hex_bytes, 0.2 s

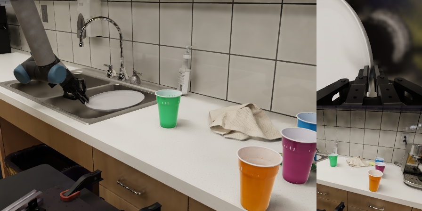R -332 441 1432, 62 78 1, -78 62 -1, 7. Camera 429, 0 31 95, 100 0 0

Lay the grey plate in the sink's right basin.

8058FA9327C27FD7FEFF4
